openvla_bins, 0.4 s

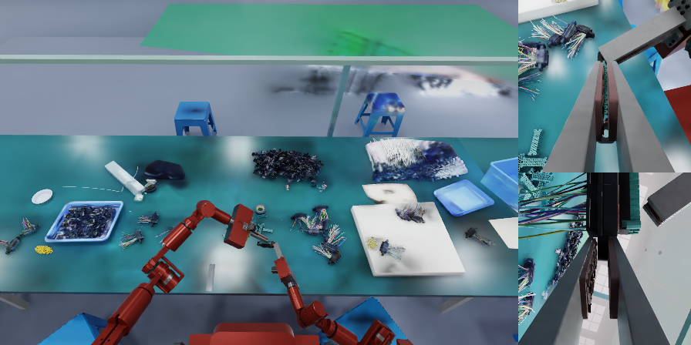R 75 318 1153, -27 -66 71, -32 -63 -71, 7. L 23 282 1140, 79 50 36, -22 77 -60, 2. Camera 1259, 0 -67 -74

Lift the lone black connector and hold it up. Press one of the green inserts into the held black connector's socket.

128 128 128 128 128 128 0 130 133 135 128 128 128 3
